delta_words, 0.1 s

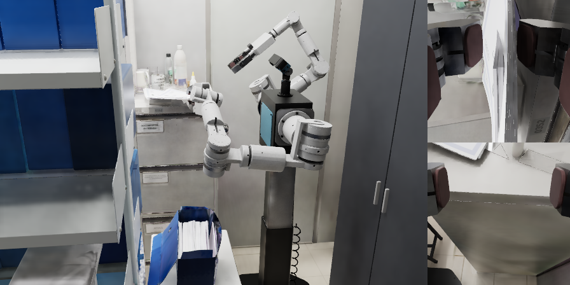R 107 389 2313, -77 63 -9, -11 0 99, 101. L -128 507 2091, -33 19 93, -1 98 -20, 41. Camera 1149, 0 34 94, 100 0 0

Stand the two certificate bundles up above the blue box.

R right 1 near 3 L away 3 ccw 1 close 1
